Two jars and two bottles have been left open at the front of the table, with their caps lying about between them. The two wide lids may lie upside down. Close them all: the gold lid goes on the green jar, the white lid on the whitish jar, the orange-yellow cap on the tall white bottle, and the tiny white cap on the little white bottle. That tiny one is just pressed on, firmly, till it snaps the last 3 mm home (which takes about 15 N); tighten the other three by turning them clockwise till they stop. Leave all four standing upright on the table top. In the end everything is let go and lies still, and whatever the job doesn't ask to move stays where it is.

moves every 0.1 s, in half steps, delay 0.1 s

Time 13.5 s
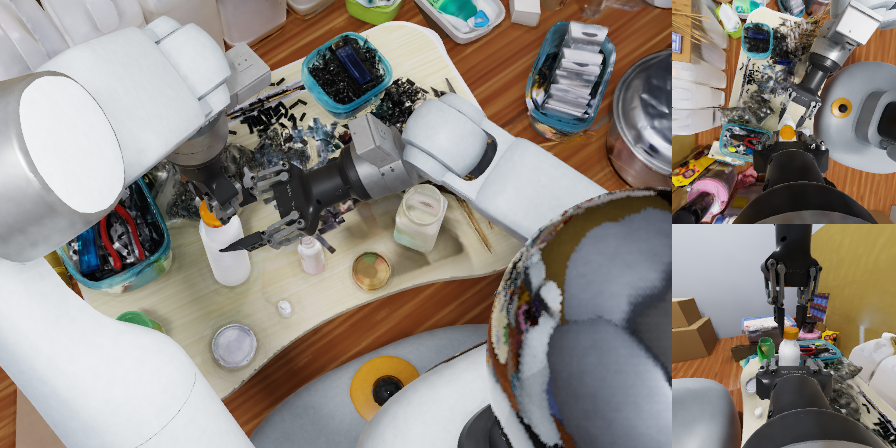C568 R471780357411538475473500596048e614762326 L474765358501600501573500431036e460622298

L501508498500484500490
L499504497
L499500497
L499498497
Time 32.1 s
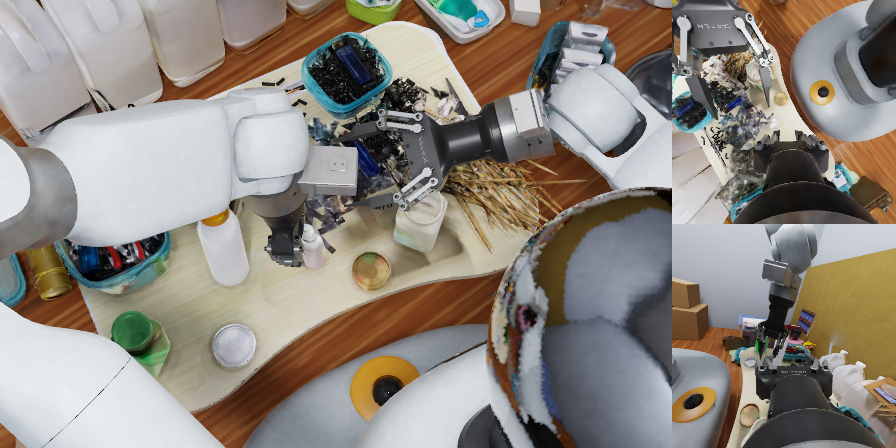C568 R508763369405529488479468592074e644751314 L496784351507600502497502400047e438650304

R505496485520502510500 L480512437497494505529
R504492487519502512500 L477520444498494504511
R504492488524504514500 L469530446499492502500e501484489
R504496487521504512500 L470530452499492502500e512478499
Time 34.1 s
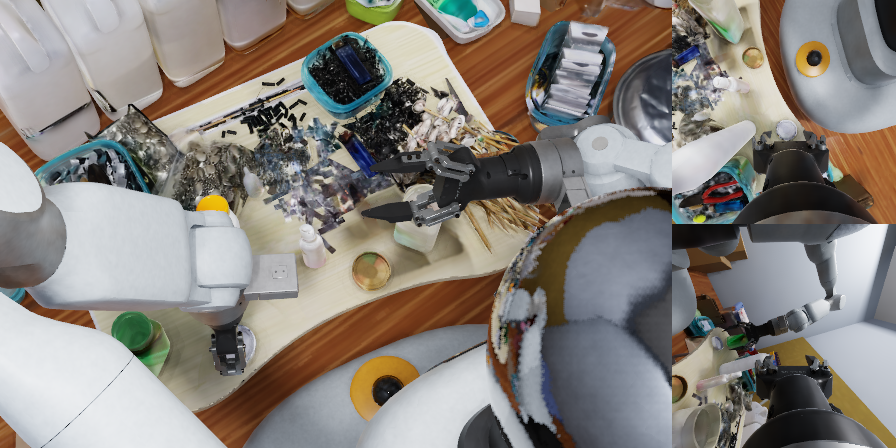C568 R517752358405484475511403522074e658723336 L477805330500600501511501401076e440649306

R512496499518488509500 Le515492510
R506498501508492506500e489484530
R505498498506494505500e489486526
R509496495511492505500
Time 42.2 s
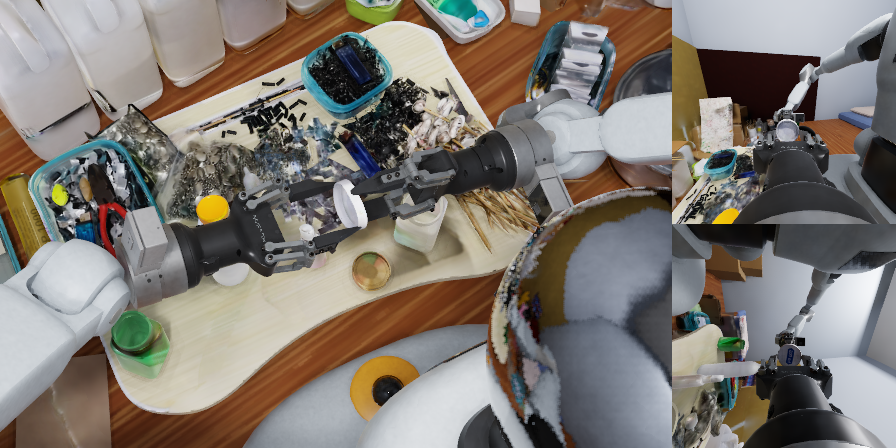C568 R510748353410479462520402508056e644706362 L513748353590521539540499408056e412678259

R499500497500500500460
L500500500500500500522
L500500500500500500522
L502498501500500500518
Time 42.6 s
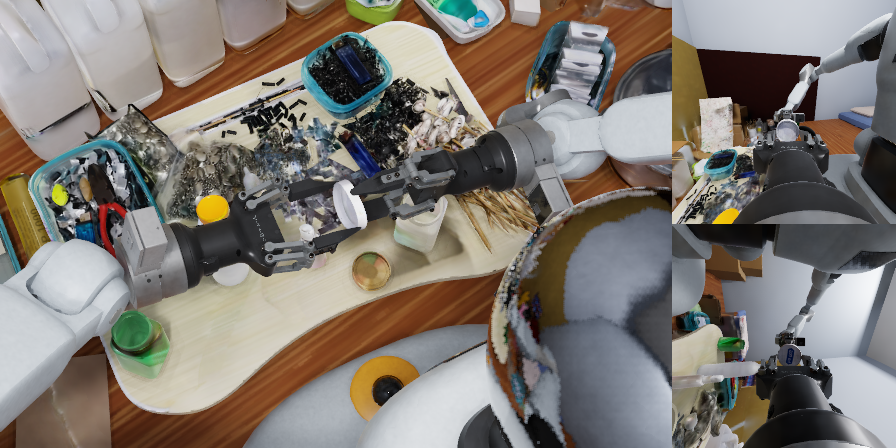C568 R510748352410479461520402509056e644706362 L513748353590521539540500408072e412678259

L500500500500498500506
hold
hold
hold
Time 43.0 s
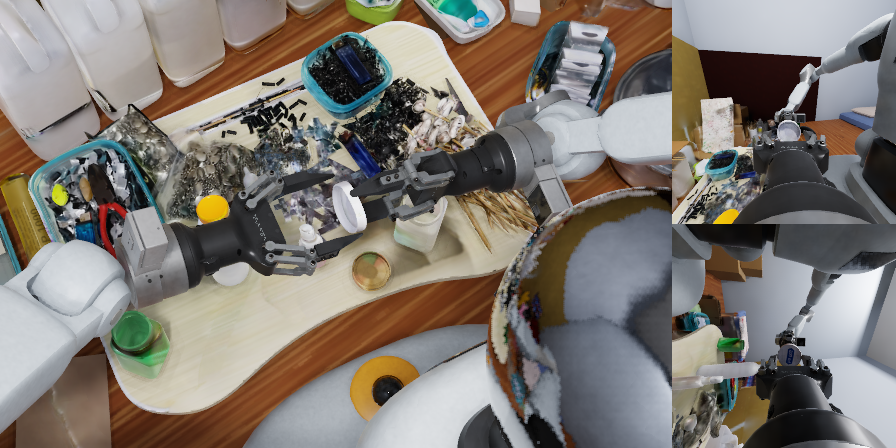C568 R510748352410479461520402508056e644705362 L513748353589521540541500409075e412678257

R516506508504498497490 L484502492
R530512515504498496490 L466500483499498502500
R528516520514494489490 L485520499496484504500
R519520516527488482490 L517540515492474507500
R513516520531486482490 L542548505490476506500
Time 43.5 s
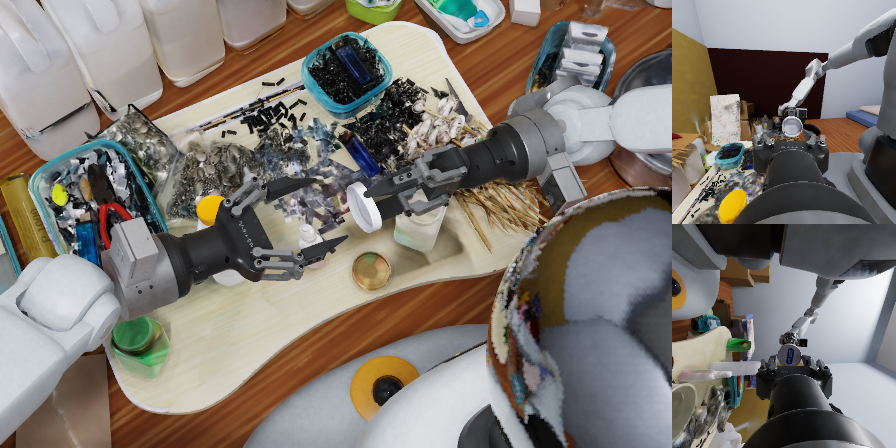C568 R515752353412490454511401499056e645702362 L510752354584525549551499414075e412679255

R513514520529486481490 L547550505488478505500e500522518
R511514519529486481490 L548554506488476505512e501526534
R511512519531486482490e494458513 L547554510492476507512
R505504513519492489490e491464513 L535532497495488502509
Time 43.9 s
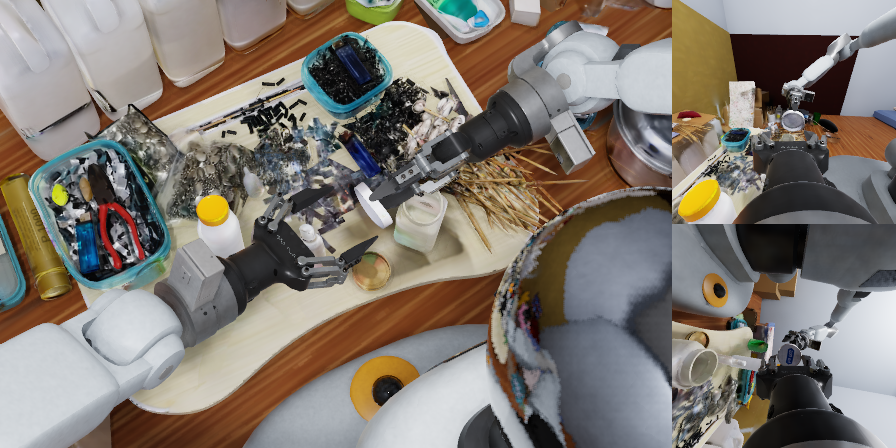C568 R518756357417513446498402478056e646696363 L517763358571534562567497425085e412683260

R505504507516492490490 L532536498496488500500
R509516504521488486490 L531552513497480505500e514524576
R505508507517490488490 L538544503496486503500e517516578
R505506507519490489490e488464512 L536546500496486503500
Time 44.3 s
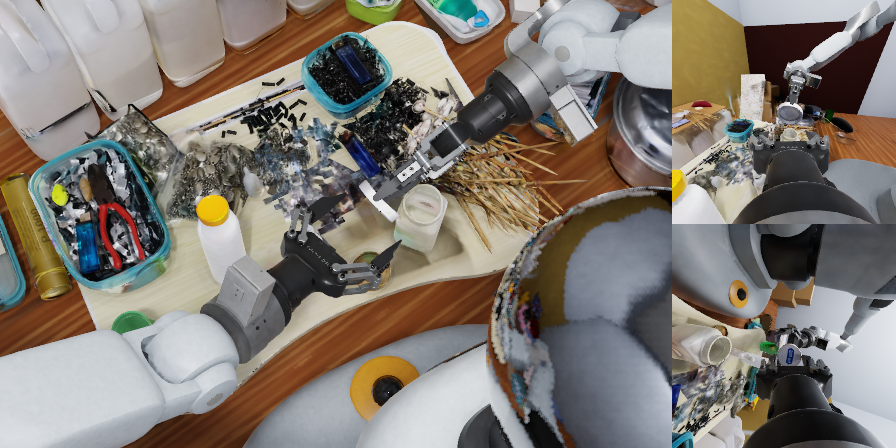C568 R519758358422527443492406467056e644690365 L523771359563536569574497433087e415688272

R508512506523488485490e484454514 L531558509496480504500
R505508507520490487490 L533548501496486503500e530532579
R505508507520490487490 L530546506500488500500e539534584
R510514507521488484490 L526560511502484501500
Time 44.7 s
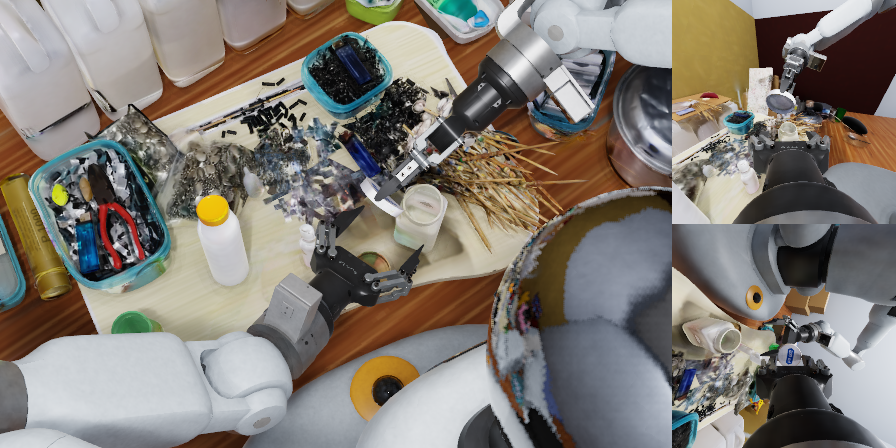C568 R521762360430543443485413452056e642683367 L528781362553538576583498444087e420696287

R504506504517490488490e480456513 L524554505500486500500
R504506504519490489490e475448514 L526554506500486500500e549552562
R513516506524488483490 L526558515504482502500e583538603
R508508506520490487490 L527554504501490503500
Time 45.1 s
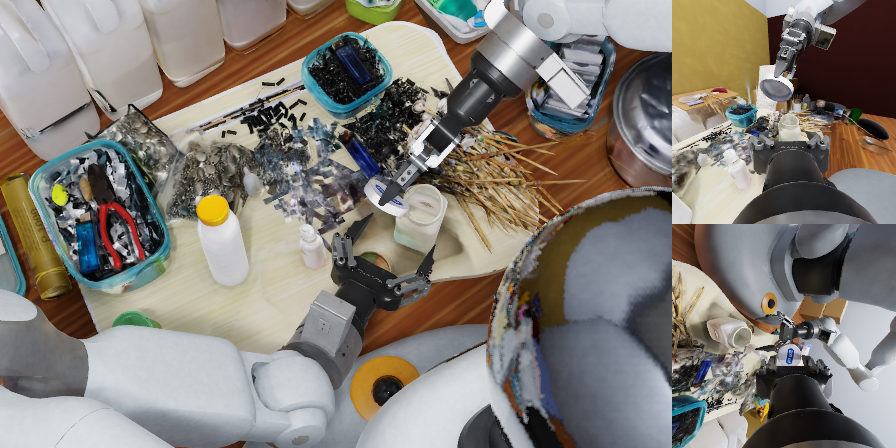C568 R522764362440559446481424438056e638675370 L533793365542537583589500455087e430705301

R506508505520488487490 L514530498
R512518508525486481490e462444513 L497510501e522490529
R509516509528484480490e453430514 Le522484529
R514516512530482479490
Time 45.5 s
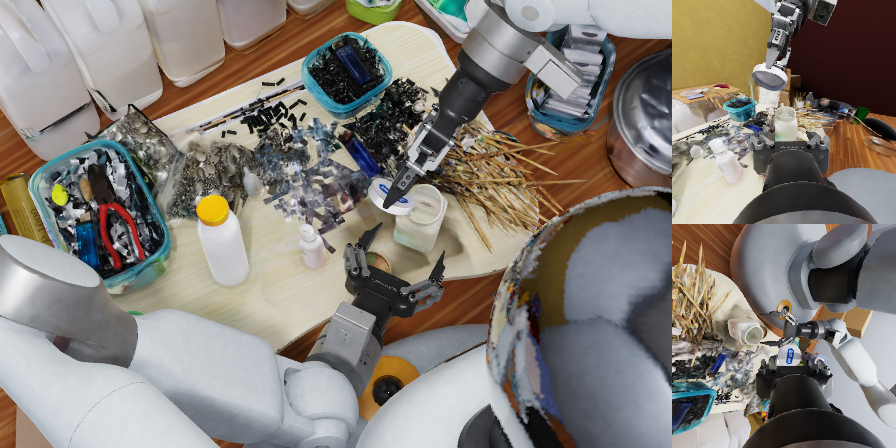C568 R525768364454575453479440423056e632667371 L534796364541537583590500455087e437707309

R514516512530482479490
R512514508529484478490
R512514508529484478490e440432504
R513516509530484479490
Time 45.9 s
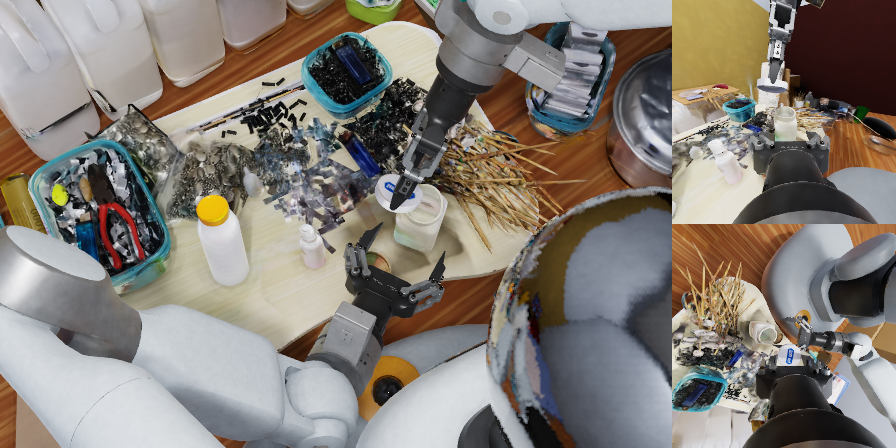C568 R527771366469588465480458412056e623657373 L534796364541538583590500455087e438706310

R513516509530484479490
R513516504528482480490e426440497
R513514506525484481490e421438492
R513512509522488482490 Le507496508
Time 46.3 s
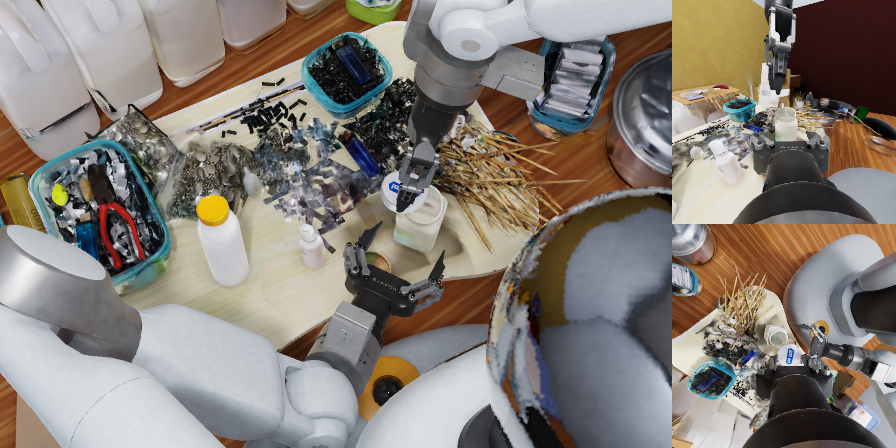C568 R529775369485597482486480403056e610646373 L534796365541537583590500456087e438706310

R511510505518490487490 Le507496508
R507506499508494493490e449462486
R507506499508494493490e438454481
R511508510515492487490
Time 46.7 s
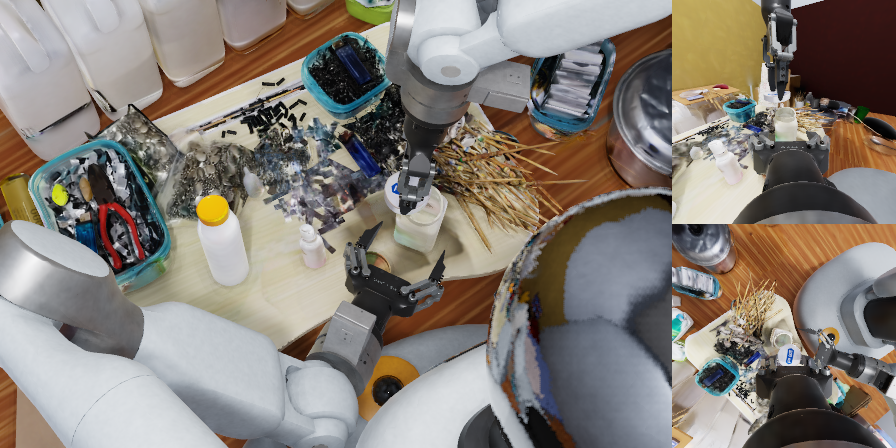C568 R530777370492599491490490401056e599638370 L534796365541537583590500456087e439705311

R510510507515490487490
R507508504514492489490e432466475
R504504500507496495490e448470479
R508500502504496497490
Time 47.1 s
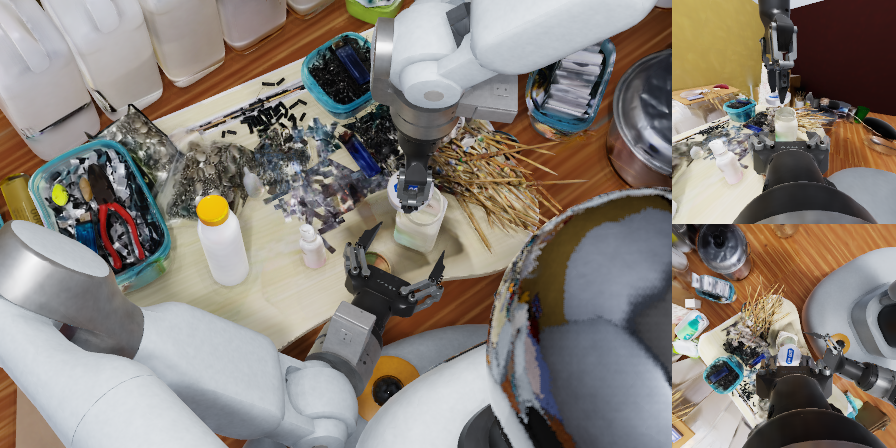C568 R531778371499600500494499400056e589633368 L534796365541537583590500456087e439705311

R504500502
hold
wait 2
L505506513
L509510522
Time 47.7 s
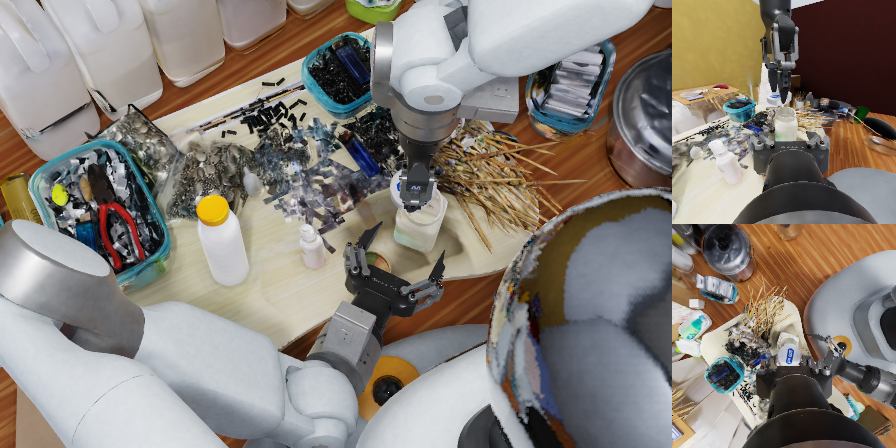C568 R531778371499600500495500400056e587632366 L534797365541538583590500456087e439705311

L510508525
L507506512
L506506510
L508508511
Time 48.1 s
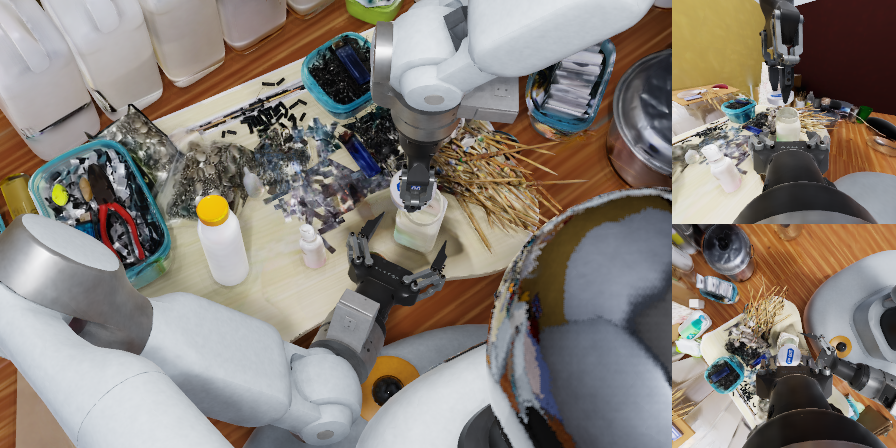C568 R531778371499600500495500400056e587632366 L535798369541538583590500456087e441706313

L508506511
L506506510
L506504505
L506504505
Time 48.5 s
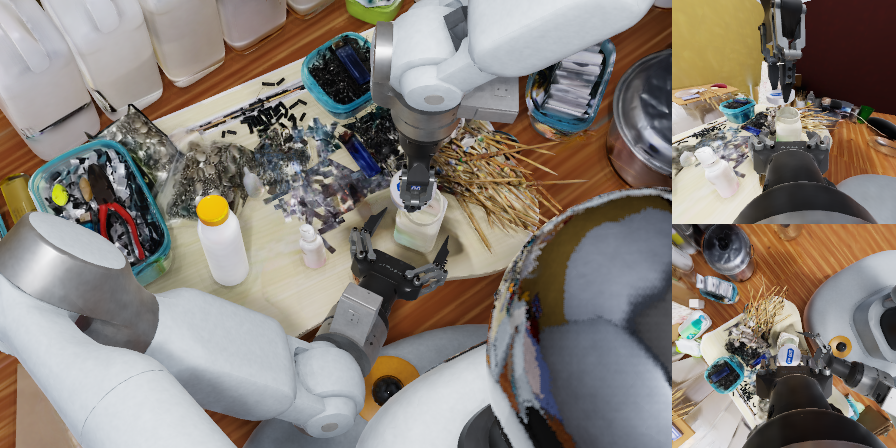C568 R531778371499600500495500400056e587632366 L536799371541537583590501456087e442707313

L505506507
L505504507
L504502502499498497460
L504502497499500497460e496508494
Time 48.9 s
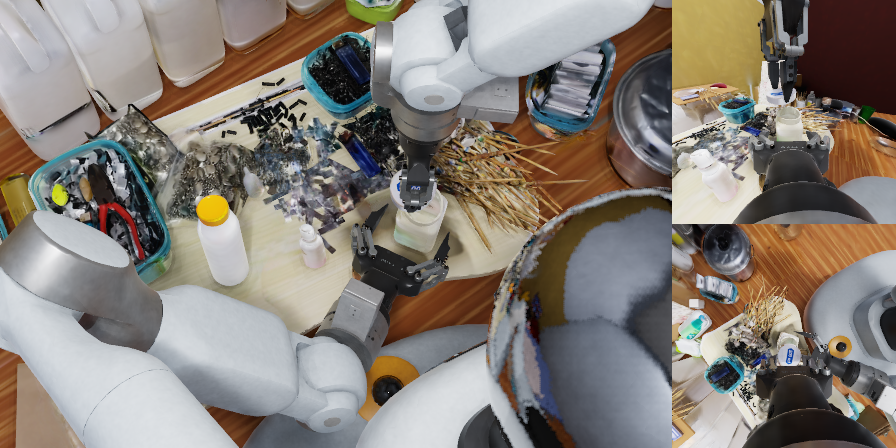C568 R531778371499600500495500400056e587632366 L537800373541537583590500456078e442707314

L504502497498500499460
L498502499500500500460
L498500499500500500460
L500500500500500500460
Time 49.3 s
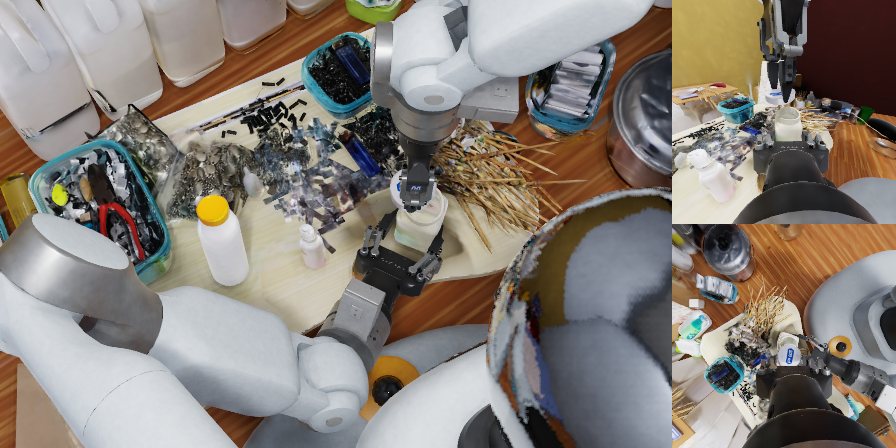C568 R531778371499600500495500400056e588632367 L537800372541537583590500456059e442708313

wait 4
R507506499
R516516499
R515518496e475492492
R515520496e467490490
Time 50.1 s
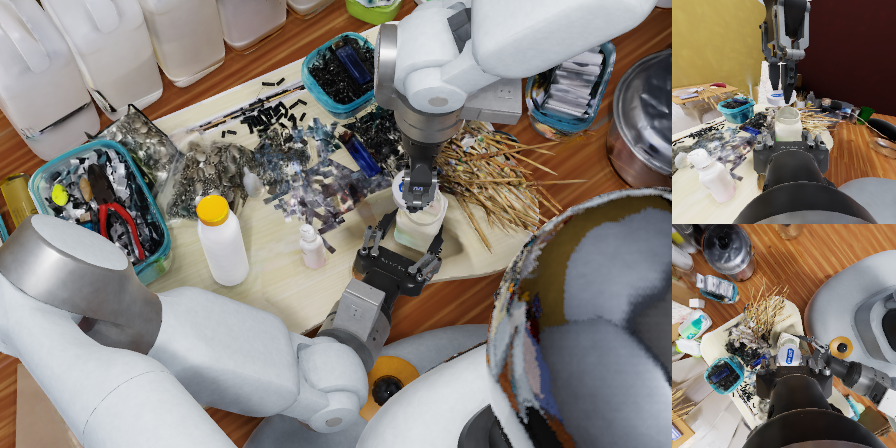C568 R533780371498600499495499400056e587632367 L537800373541537583590500456059e442708313

R518518500
R514516498
R511516496
R510516498
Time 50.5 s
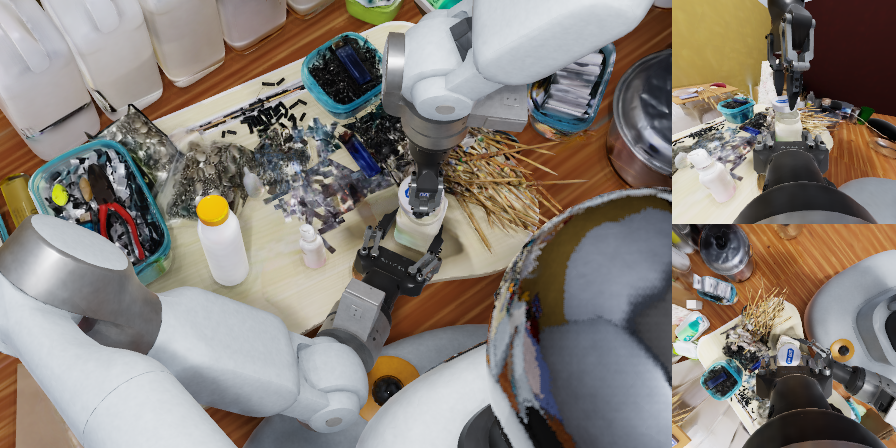C568 R535783371499600500495500400056e584632366 L537800373541537583590500456059e442708313

R507516499
R504518500e485508504
R502516501e485508504
R504512500
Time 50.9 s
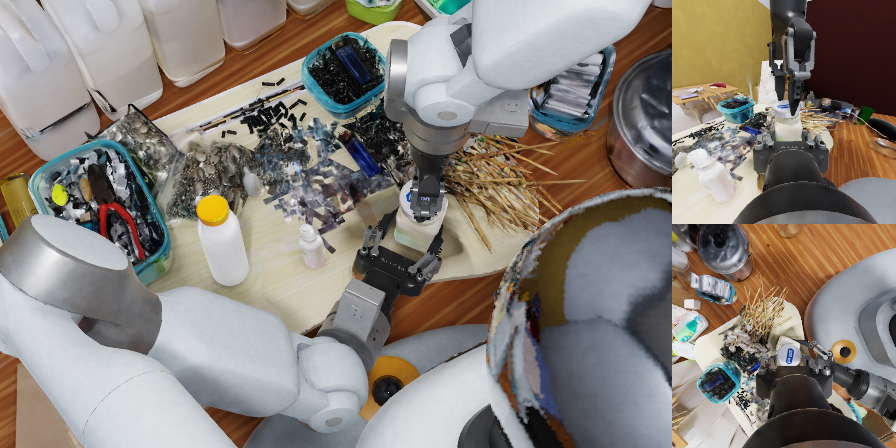C568 R535786371499600500495500400056e582633367 L537800373541537583590500456059e442708313

R501510498
R498508499
R498510499500518500490
R498510499500536500490
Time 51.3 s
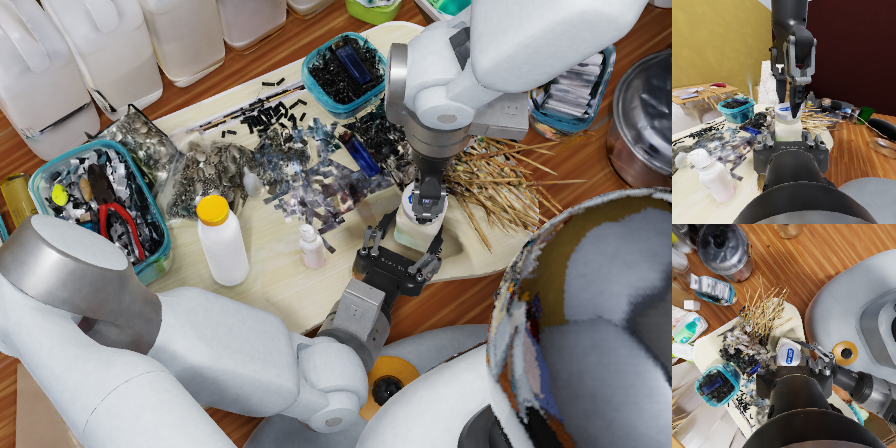C568 R536787371500600500485500401056e582634368 L537800373541537583590500456059e442708313

R498510499500538500490
R498508499500538500490
R500508500500538500490e516518512
R500506500500540500490e522518515
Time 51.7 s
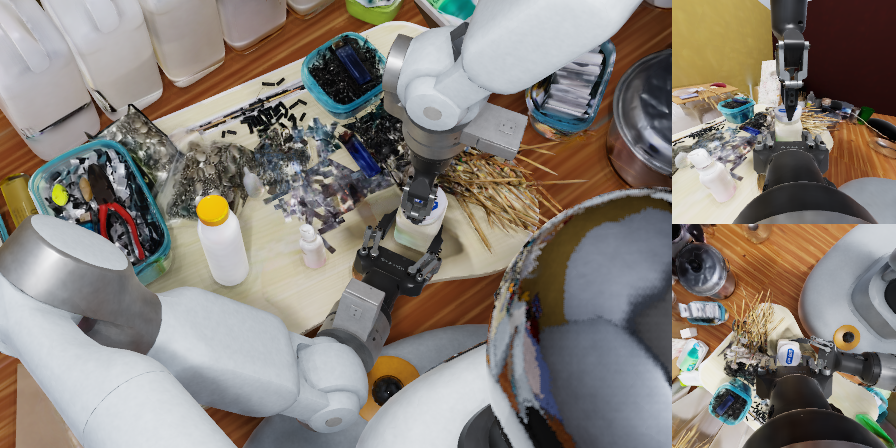C568 R536788371500600500461500408056e582635368 L537800373541537583590500456059e442708313

R498506499499540502490
R500504500499540502490
R500504500500540500490
R500504500500540500490e522516511
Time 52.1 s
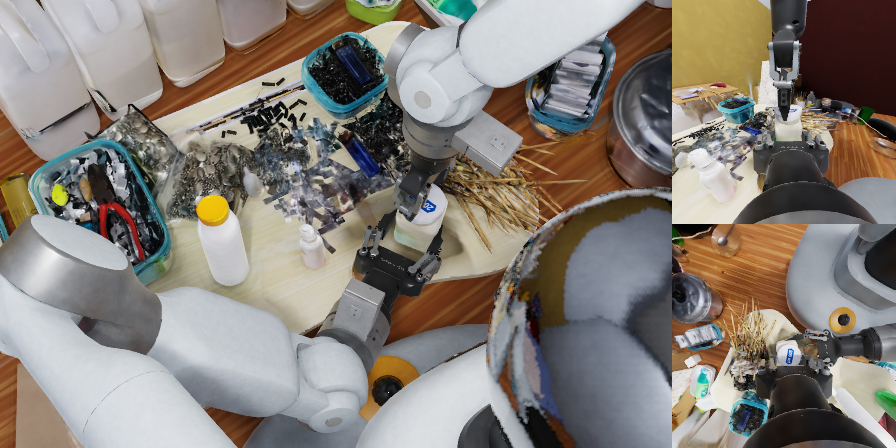C568 R536788371500600500435500424056e586637370 L537800373541537583590500456059e442708313

R500502500500538500490e527518513
R500504500499540502490
R500506500500540500490
R500508500500540500490
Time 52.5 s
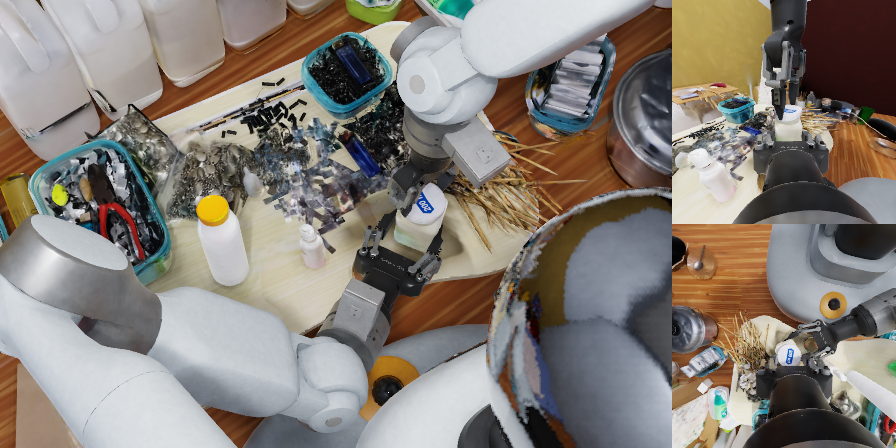C568 R536788371500600500416500446056e589639371 L537800373541537583590500456059e442708313

R500506500500540500490e521518512
R500504500500540500490e525520512
R501504498499540502490
R501504498502540501490
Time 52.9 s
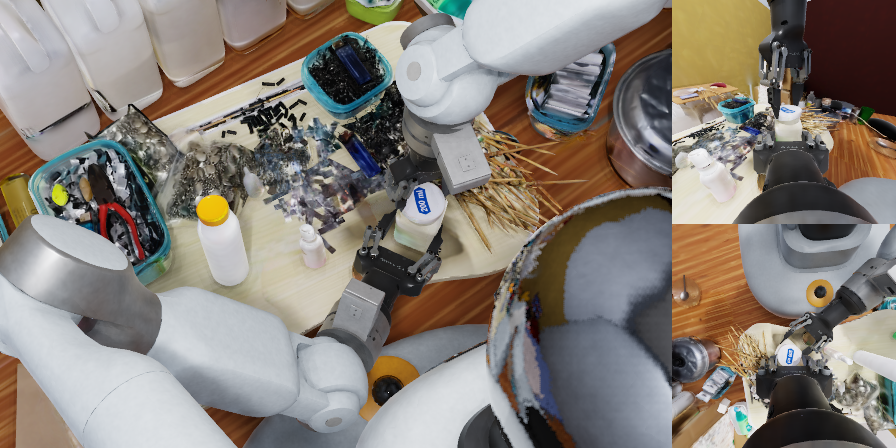C568 R536788371500600500404500472056e592641373 L537800373541537583590500456059e442708313

R501504498500540500490
R501504498500538500490
R500504500500540500490
R501506498500540500490e525526512
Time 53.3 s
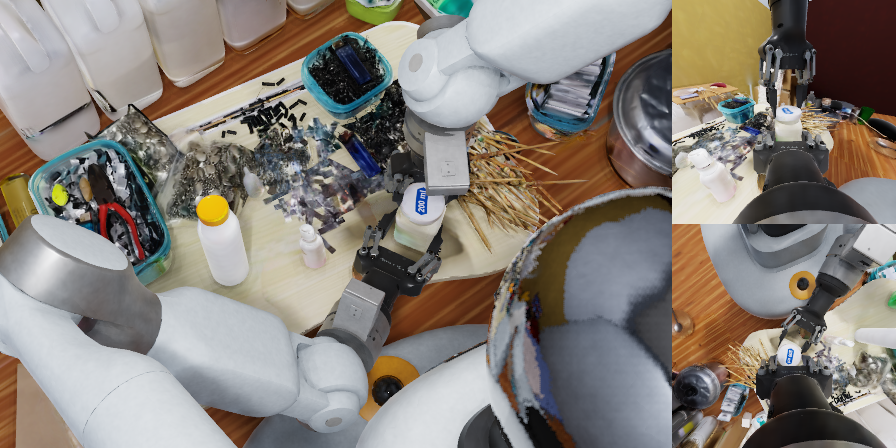C568 R536789371500600501400500502056e594644374 L537800373541537583590500456059e442708313

R501508498499538502490e529530514
R501510498499540502490
R501510498500540500490
R501506498500538500490
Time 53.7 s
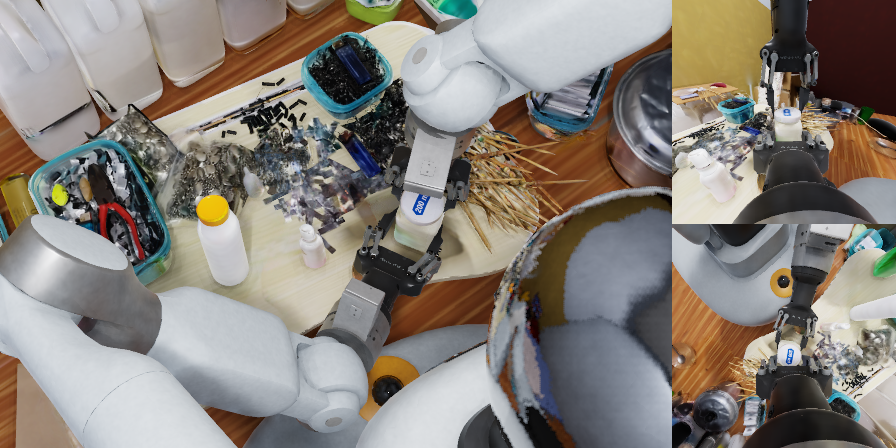C568 R536790371500600501406500534056e599648376 L537800373541537583590500456059e442708313

R501506498500540500490
R501506498500540500490
R501504498499538502490e521524506
R501504498499538502490
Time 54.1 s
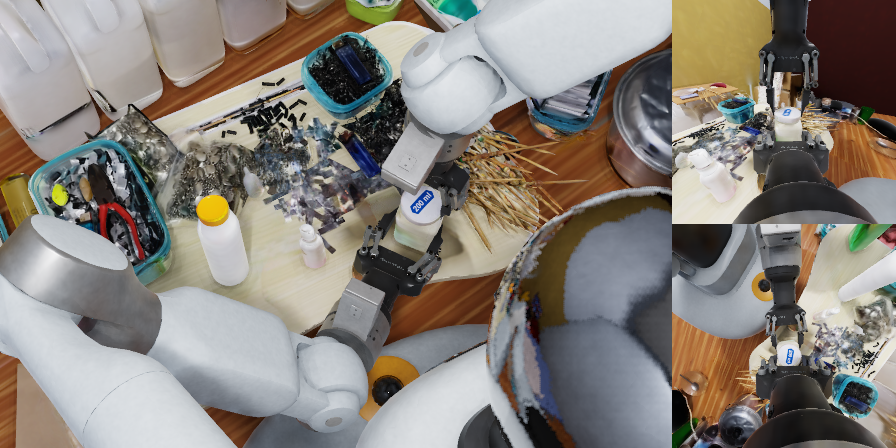C568 R536790371500600501418500557056e601651377 L537800373541537583590500456059e442708313

R502506496498540499490
R502508496498540499490
R501508498499540502490e501508503
R502506496499540502490e482482496
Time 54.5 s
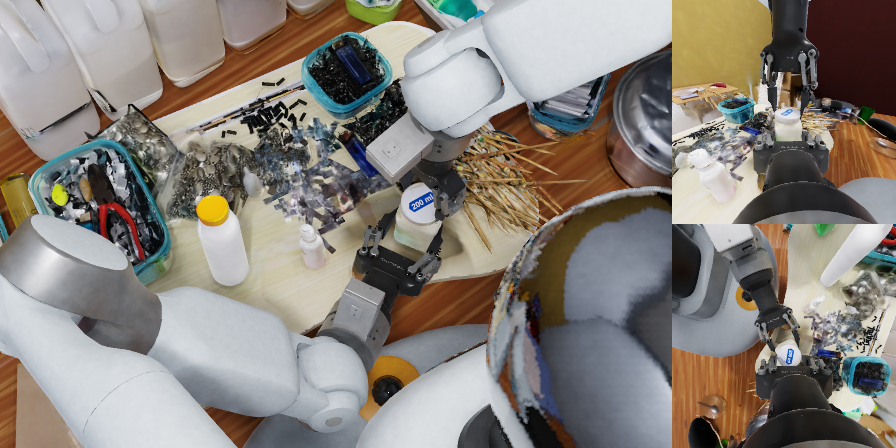C568 R536789371500600500438500579056e603653377 L537800373541537583590500456059e442708313

R503504499501536498490
R500512496500560500490e445454489
R503508499501550498490e448456488
R503508499503546499490e461468489
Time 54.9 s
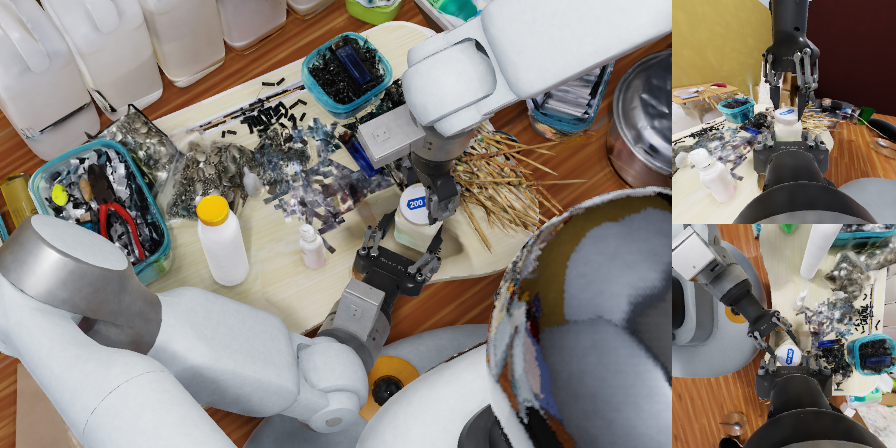C568 R536790371499600499461500592056e601650376 L537800373541537583590499456059e442708313

R506508501504548497490e462472492
R501514498503568499490e459478493 L498502499
R504512500502558496490e465484494
R501518498501582498490e457484497 L496504500
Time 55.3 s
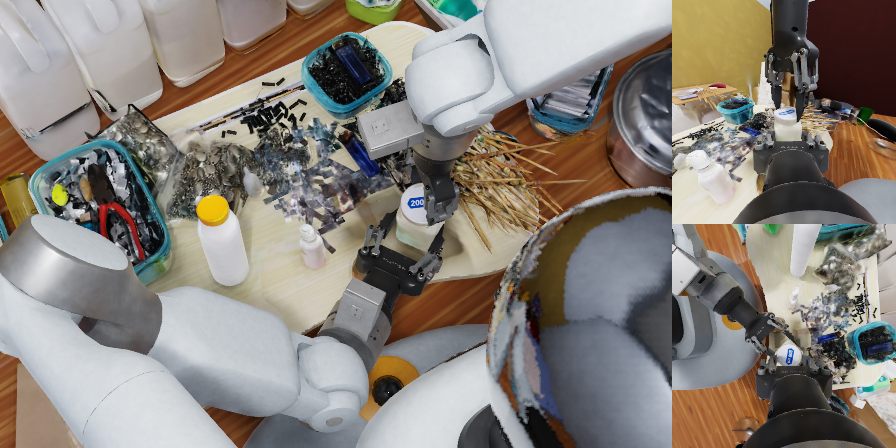C568 R536790370499600499487501599056e598648375 L537800372541537583590500456058e442708313

R504516502504572497490e458484495
R504516500501554498490
R503522499501580498490e452486494
R504520500501568498490e441474489
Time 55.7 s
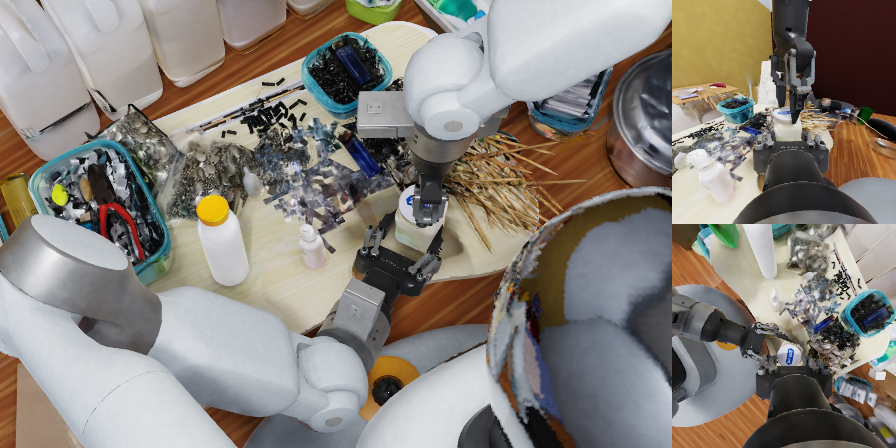C568 R536790370500600500508500600056e595646375 L537799373541537583590499456058e442708313

R502528496500588500490e426470488 L496502498
R500500500500500500490
R500500500500500500460
R498504499500510500460 L497502501
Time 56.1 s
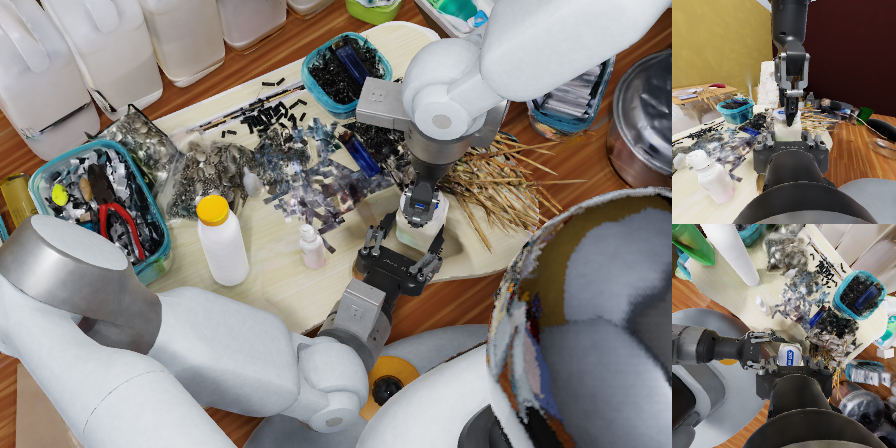C568 R536791370499600500529500596057e593644374 L537799372542537583590499455058e442708313

R498502499500504500460
hold
hold
R500502500500516500490
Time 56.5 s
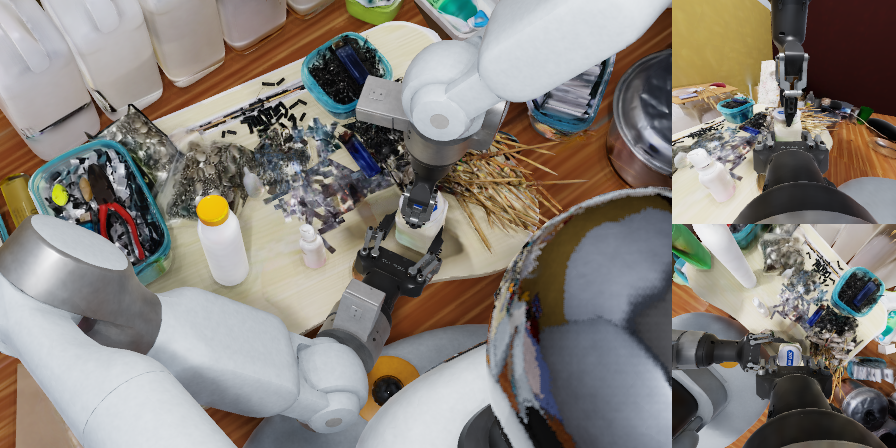C568 R536791370499600500531500595057e593644374 L537800372541537583590499456058e442708313

R499504502500532500490
R500500500500500500490
R500500500500500500490
R503500499500510500490
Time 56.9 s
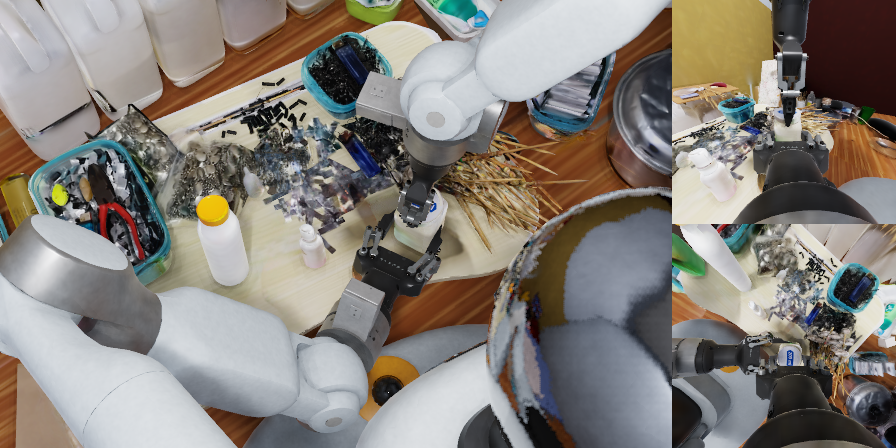C568 R535791370499600500540500592057e592645374 L537800372541538583590500456058e442708313

hold
hold
hold
R500500500498518499490
R500500500498536499490
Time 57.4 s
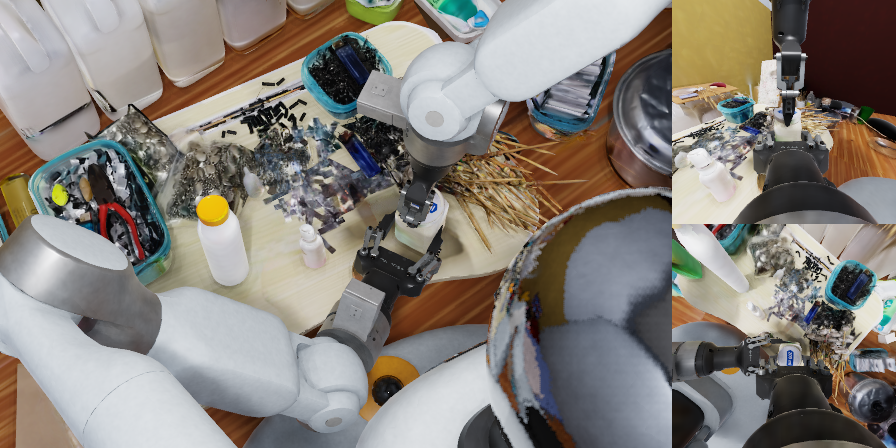C568 R536791370499600500546500589057e592645374 L537800372541538583590500455059e442708313

R499500502500522500519 L500500500500498500530
R498500499499504502519 L500500500500498500529
R502500496500500500516 L503500499500500500525
R503500499500500500505e491494496 L504500497500502500509
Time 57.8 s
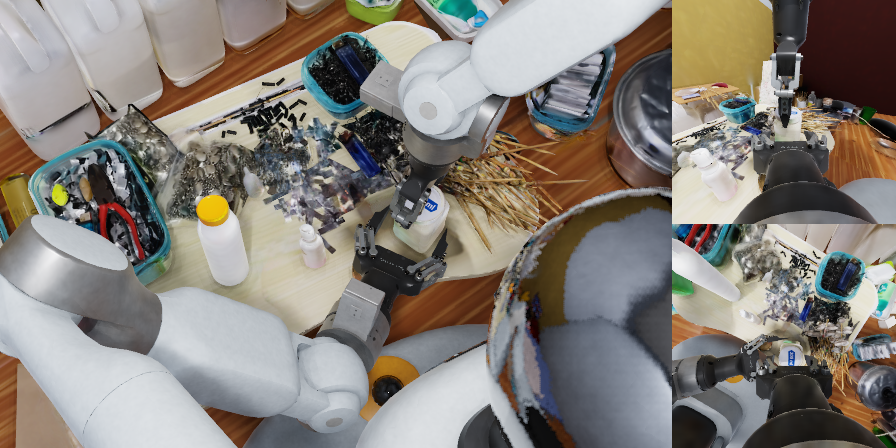C568 R535791371499600500555500584074e592644374 L536800373540537584590500457086e442708313

R504502497e490494497 L504500497
R504502497
hold
hold
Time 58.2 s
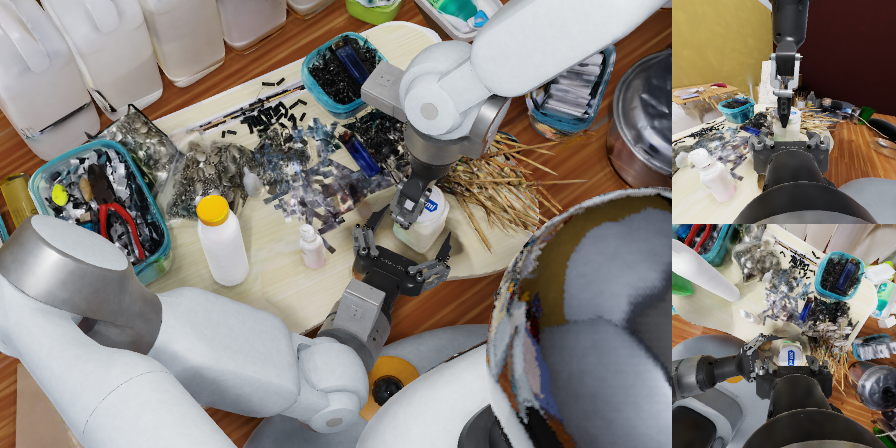C568 R536791371499600500555500584075e592643373 L537800373541537583590500456087e441707312

R498478499 L488488474
R495454502500498500500 L477474453
R491458505 L476480459
R484482505498486504500 L473468469495504491500
R483500503496474504500e479488492 L465454472495510484500
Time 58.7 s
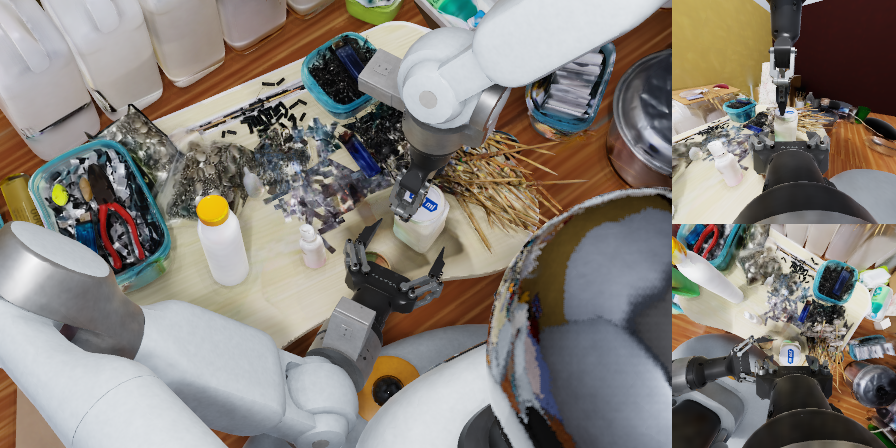C568 R535785371499600500549501587075e592639371 L534794364544537582589496454087e436703308

R486504506496482504500e470482489 L462462481496508489500
R489508513497482501500 L464460487495510487500e443454434
R482514513498476504500 L462448486493516479500e431448405
R483514507497480505500 L454452497495510482500
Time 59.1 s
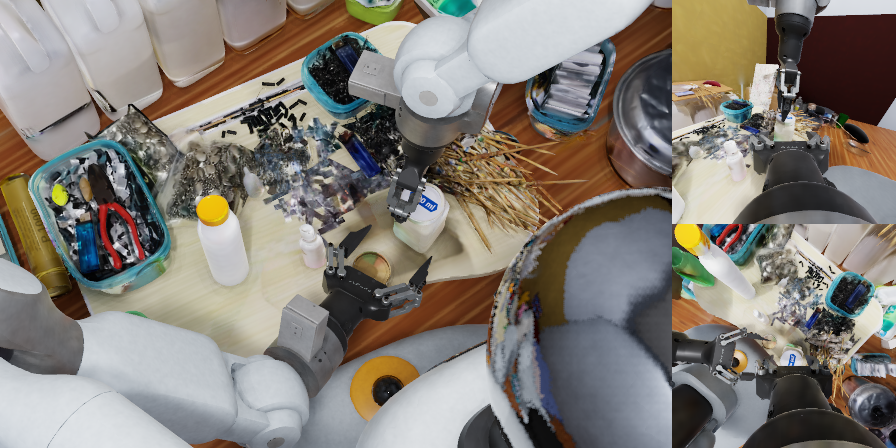C568 R531786372496600497534504594075e588638371 L527786359557535575582483446087e426693297

R484514501496480504500e462496495 L458446499498510481500
R481516502496476504500e451492491 L459444489494514477500e455466402
R489514508499480502500 L455456496495510484500e458484399
R489514504500482500500 L454452502496508485485
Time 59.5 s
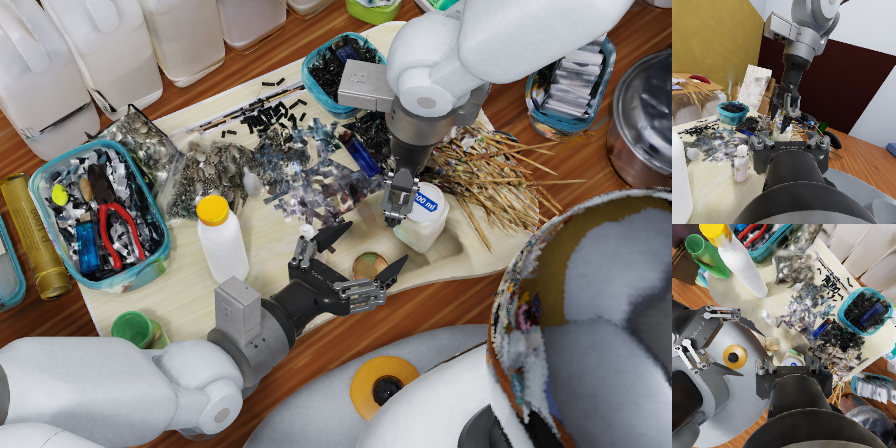C568 R527789372494600493519508598075e583639371 L520776356568529567573469439087e417685280

R487518498502480501500 L458442495495514482485
R485518495502478501500 L449442495495512482489
R486518488502478501500e471506499 L449444495495512484500e486486424
R486518488503478504500e474506498 L451444491495514484500e488490429
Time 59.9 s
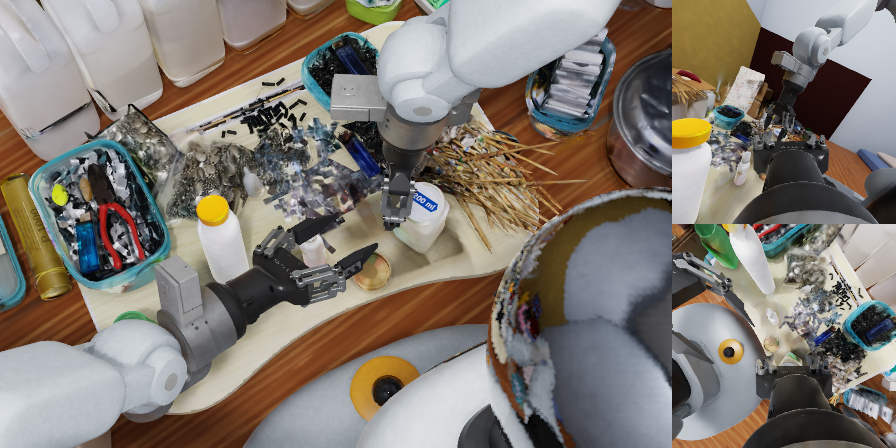C568 R525792371494600494503506600075e579641371 L514765353579522557560455434073e413680267

R490518488502478501500 L448438497495512482500
R498512490500488500500 L466464501497506492500
R495514488502486501500 L466466501497506492500
R492518485502480501500 L463448489493514483500
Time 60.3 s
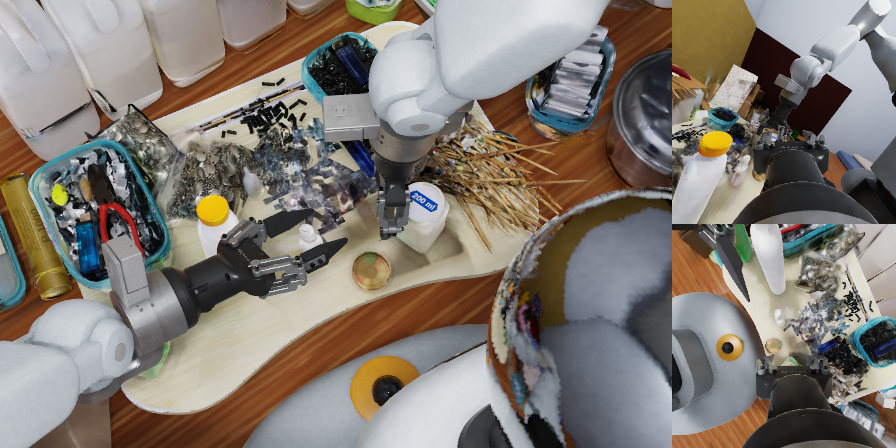C568 R523795370494600495490504599075e575643371 L507755350586515549549447431073e412678258

R494522477503478499500e489522508 L449444495494512481500
R495524471504478497500e488526510 L449444495495512484500
R493526461502478496500 L453446492495514484500
R494524462503478495500 L457450497495512484500
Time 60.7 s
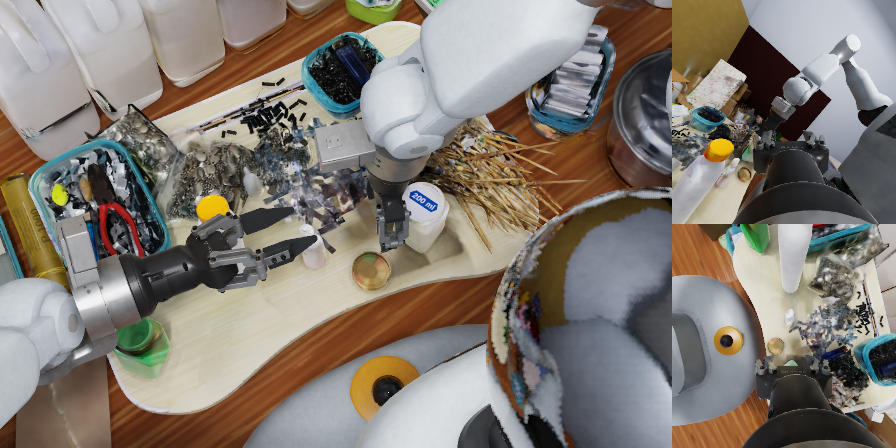C568 R522800365496600497474502597075e572646372 L499743347592505538532437430073e412676256

R496516476502486496500 L471472499497506492500
R499512479501490498500e498520508 L478476500499506493500
R498512481501490498500e502522510 L479470496496508489500
R496512476501490498500 L479476498496506494500e499508493
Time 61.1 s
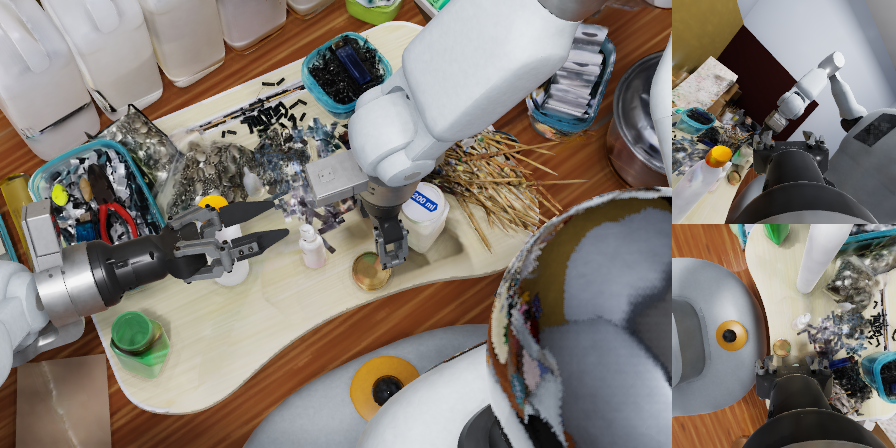C568 R522803361499600498465501594075e568649372 L494737346595499532523432430073e412676256

R497510483501492498500 L483482498498504495500e498510490
R498508486501492498500 L483482498499502493500
R500508491 L487488498
R500506491501496498500e502512505 L489490499497502496500
